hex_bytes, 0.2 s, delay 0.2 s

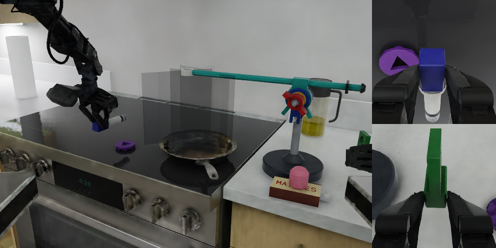R 406 323 687, 8 36 93, 100 3 -9, 22. L -246 311 894, -2 96 28, -86 -16 49, 24. Camera 397, 0 33 94, 100 0 0

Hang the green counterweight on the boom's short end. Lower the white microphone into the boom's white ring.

9508356F0691818895E3267D83C5B26666ECD00DAF
